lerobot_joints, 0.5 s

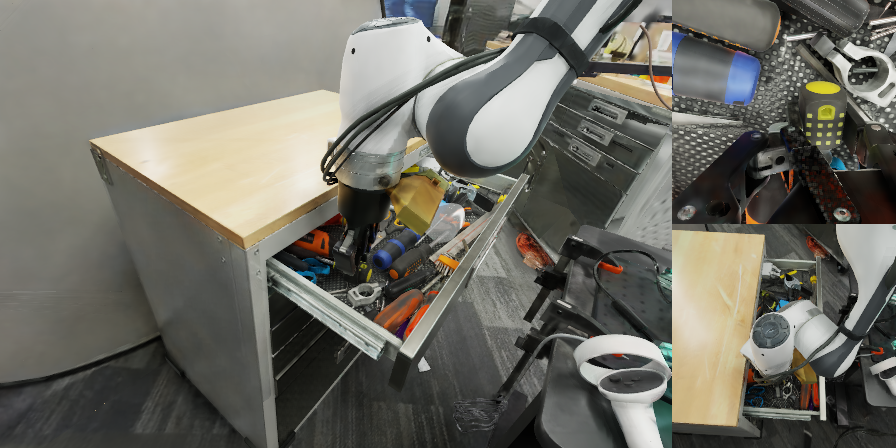R joints 12 31 17 -122 -18 151 29, 491 284 -101, 0 0 -100, -22 97 0, 29. Camera 287 624 260, 49 -66 -57, -78 -63 7
{"j1.pos": 12.0, "j2.pos": 31.1, "j3.pos": 16.7, "j4.pos": -121.7, "j5.pos": -18.1, "j6.pos": 150.7, "j7.pos": 29.1, "grip.pos": 34}

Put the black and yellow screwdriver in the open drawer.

{"j1.pos": 11.9, "j2.pos": 30.8, "j3.pos": 16.7, "j4.pos": -122.0, "j5.pos": -18.1, "j6.pos": 150.7, "j7.pos": 29.1, "grip.pos": 5}
